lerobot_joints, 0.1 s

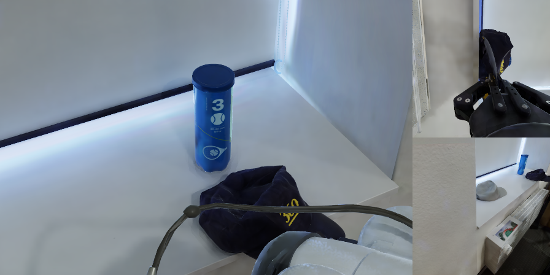R joints -50 72 -13 -82 110 82 -62, 558 -432 34, 92 38 8, -7 -3 100, 11. Camera -123 -2 919, 73 -24 -64, -32 -95 0
{"j1.pos": -49.8, "j2.pos": 72.4, "j3.pos": -12.8, "j4.pos": -82.0, "j5.pos": 110.4, "j6.pos": 82.0, "j7.pos": -62.4, "grip.pos": 13}

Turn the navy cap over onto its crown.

{"j1.pos": -49.1, "j2.pos": 68.1, "j3.pos": -13.6, "j4.pos": -86.3, "j5.pos": 109.6, "j6.pos": 82.5, "j7.pos": -62.0, "grip.pos": 0}
